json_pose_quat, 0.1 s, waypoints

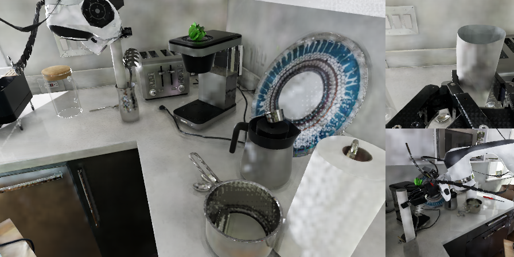R 669 285 354, 57 75 -35, 79 -61 -2, 43. Camera 135 -562 539, 64 56 -53, 65 -76 -2
{"arm": {"position": [0.669, 0.285, 0.354], "rotation": [0.259, -0.739, -0.357, -0.509], "gripper": 0.043}}

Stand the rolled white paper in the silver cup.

{"arm": {"position": [0.670, 0.287, 0.342], "rotation": [0.256, -0.734, -0.364, -0.513], "gripper": 0.042}}
